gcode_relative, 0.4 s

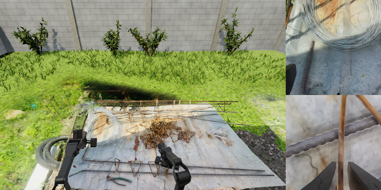R 271 -309 51, 14 -26 -96, -44 -88 17, 11. L 361 311 276, 77 -1 -64, -1 -100 0, 86. Camera -446 -78 1193, 84 -3 -54, -4 -100 0

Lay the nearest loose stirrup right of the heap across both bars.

T1 G91 G1 X-0.8 Y3.0 Z56.2 A-0.1 B0.1 C-0.1 S36.3
